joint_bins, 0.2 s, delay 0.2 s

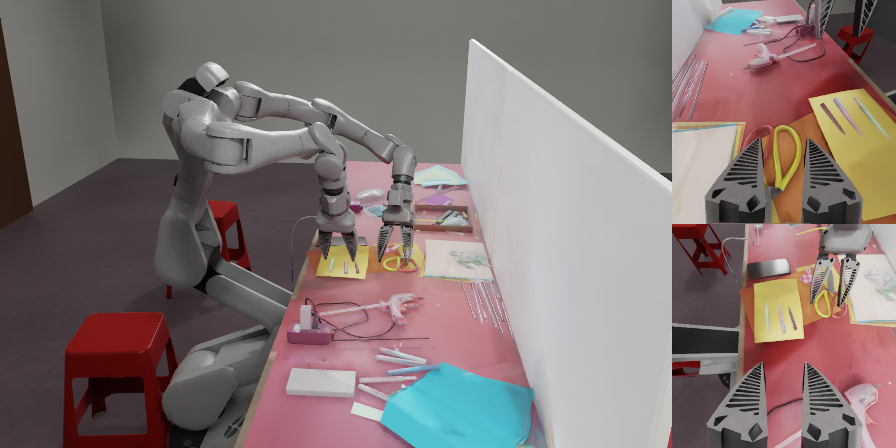R joints 28 -74 -104 -138 51 -55 39, 379 -115 111, 3 37 -93, 100 -8 0, 69. L joints -4 47 93 -77 -32 5 -62, 528 74 27, -7 -58 -81, -98 18 -3, 77. Camera 542 -1766 810, -10 93 -34, 99 10 0

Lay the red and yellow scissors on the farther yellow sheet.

128 128 128 128 128 128 128 149 117 144 126 107 124 143 125 165
